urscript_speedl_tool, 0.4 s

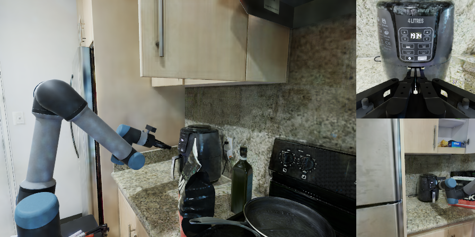R -60 314 1046, 79 42 44, 49 0 -87, 1. Camera 544, 0 14 99, 100 0 0

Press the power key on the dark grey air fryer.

speedl(in_tool([-0.008, -0.018, 0.049, 0.00, 0.00, 0.00]), a=5)
rq_move(255)
